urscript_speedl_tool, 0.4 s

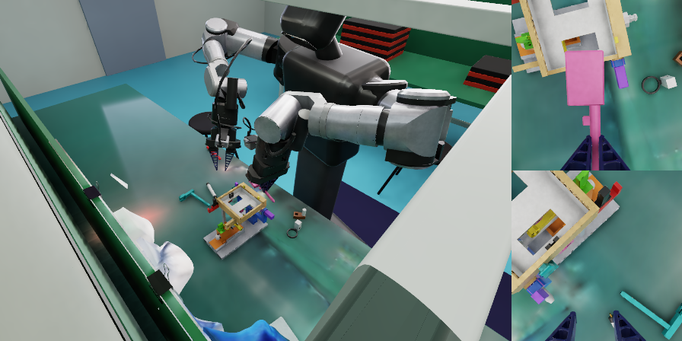R -126 647 761, -8 89 -44, -100 -9 0, 29. L 27 575 580, -12 97 22, 86 0 51, 7. Camera 871, 0 65 76, 100 0 0

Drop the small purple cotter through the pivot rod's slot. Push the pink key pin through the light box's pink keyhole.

speedl(in_tool([-0.011, 0.014, -0.008, -0.09, 0.45, -0.44]), a=5) # right
rq_move(180) # right
speedl(in_tool([0.115, -0.001, 0.029, 0.00, 0.00, -0.02]), a=5) # left
rq_move(255) # left
